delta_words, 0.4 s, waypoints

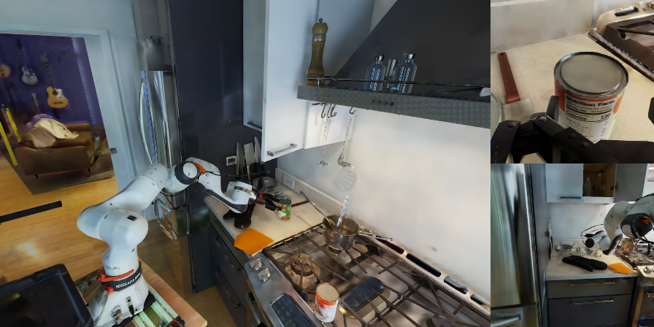R 216 773 1228, 93 36 1, 1 -1 -100, 88. Camera 867, 0 38 93, 100 0 0

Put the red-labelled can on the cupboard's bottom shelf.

R right 26 down 9 away 11 ccw 1 tipright 1
